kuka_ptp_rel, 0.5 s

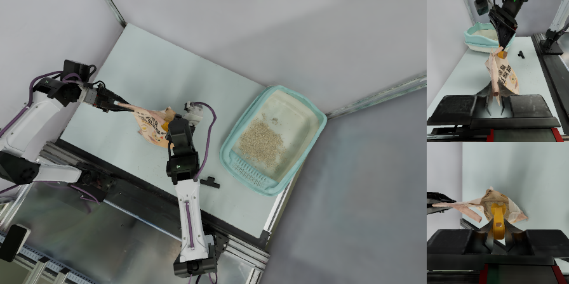R joints 35 103 94 -35 -9 36, 368 11 229, 50 54 -68, 21 -83 -51, 21. L joints 7 98 79 -50 83 74, 362 188 252, 17 -98 -11, -98 -16 -9, 11. Camera 313 -176 907, 11 4 -99, 44 -90 1

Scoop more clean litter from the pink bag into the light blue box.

R: PTP_REL {A1 -0.01, A2 -0.02, A3 -0.02, A4 -0.10, A5 0.00, A6 0.48}
R: GRIP(0.0)
L: PTP_REL {A1 -0.06, A2 0.38, A3 0.57, A4 -1.37, A5 0.06, A6 1.30}
L: GRIP(0.0)
